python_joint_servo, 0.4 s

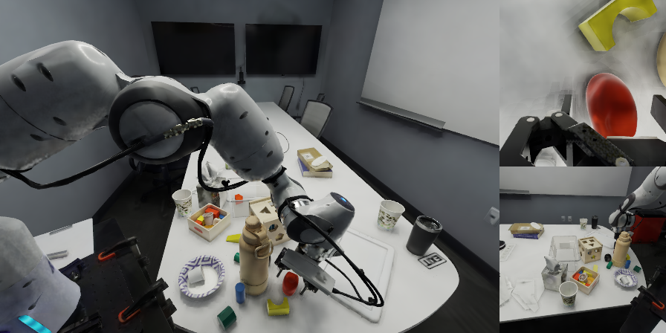R joints -28 63 -1 -84 6 130 -49, 528 -277 21, -24 20 -95, -23 94 25, 80. Camera 158 -478 657, 61 64 -46, 72 -69 0
arm.servo_j([-0.488, 1.098, -0.018, -1.473, 0.105, 2.271, -0.864])
arm.gripper.move(0.080)

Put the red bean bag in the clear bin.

arm.servo_j([-0.492, 1.088, -0.014, -1.489, 0.103, 2.276, -0.869])
arm.gripper.move(0.040)
